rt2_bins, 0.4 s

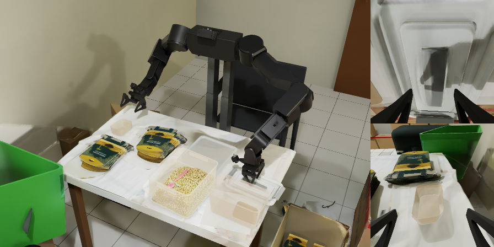R 240 -397 109, 95 -8 -32, -9 -100 0, 99. L 398 398 42, 6 13 -99, -99 10 -5, 59. Camera 1718 748 1263, -73 -39 -56, -47 88 0

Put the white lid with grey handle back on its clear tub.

0 128 128 128 128 128 128 0 128 129 121 128 128 128 102
